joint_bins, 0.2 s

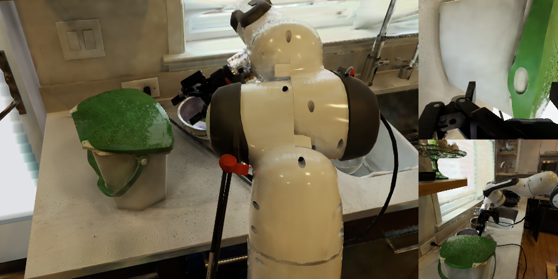R joints -4 24 -12 -92 57 84 -39, 612 73 200, -13 84 -52, -15 51 85, 81. Camera -165 145 770, 75 -14 -64, -17 -98 1

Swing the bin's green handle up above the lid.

128 128 128 128 128 128 128 249
